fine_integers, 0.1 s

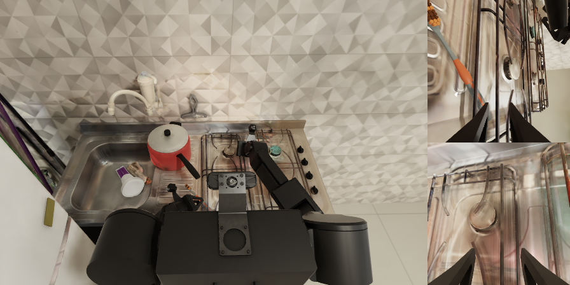R 595 -105 223, 63 22 -74, 4 -97 -25, 49. L 347 90 193, 60 -66 -46, 2 -56 83, 22. Camera -188 34 1092, 69 0 -72, -1 -100 0
59477,-10504,22287,-27197,748,-9788,4872,34656,9012,19264,20805,3910,6819,2221

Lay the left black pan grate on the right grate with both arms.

59979,-10279,21072,-27169,856,-9925,2649,35312,7881,18303,20866,3995,6887,2388
